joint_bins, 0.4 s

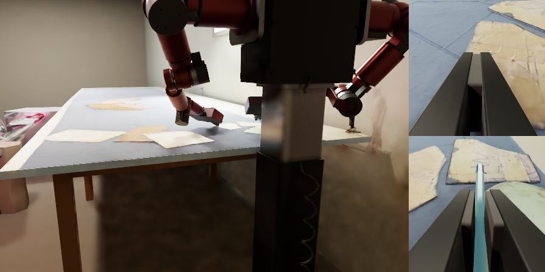R joints 121 -113 31 72 144 91 70, 427 -118 64, 79 -19 -59, -24 -97 0, 7. L joints -125 -112 96 -20 108 -26 -77, 588 26 20, 49 -74 -47, -84 -55 0, 0. Camera -811 572 273, 92 -32 -21, -32 -95 0

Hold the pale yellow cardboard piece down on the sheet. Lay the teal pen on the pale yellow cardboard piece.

133 125 144 118 136 109 104 0 128 128 128 128 128 128 128 0
